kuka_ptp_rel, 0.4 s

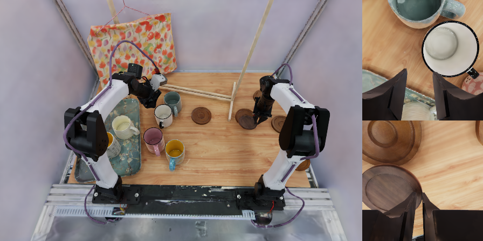R joints -4 108 82 -57 7 15, 342 -341 83, 12 -12 -99, -33 -94 8, 10. L joints -12 105 87 -44 23 39, 409 171 142, 34 -47 -81, -83 -56 -2, 38. Camera -117 12 856, 51 2 -86, 2 -100 -2

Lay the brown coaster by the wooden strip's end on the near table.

R: PTP_REL {A1 5.62, A2 -20.17, A3 -24.80, A4 4.13, A5 1.59, A6 5.25}
R: GRIP(0.0)
L: PTP_REL {A1 0.09, A2 0.07, A3 0.36, A4 -0.41, A5 0.16, A6 -0.13}
L: GRIP(36.6)
